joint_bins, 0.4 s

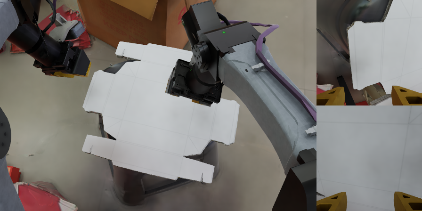R joints 24 117 95 -60 -12 33, 371 -26 96, 4 24 -97, -13 -96 -24, 40. L joints 10 128 105 -74 26 19, 409 231 76, -4 -46 -89, -10 -88 46, 40. Camera 118 7 700, 34 4 -94, 10 -99 0

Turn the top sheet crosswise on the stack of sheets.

129 128 128 128 129 129 110 128 129 129 127 128 129 109
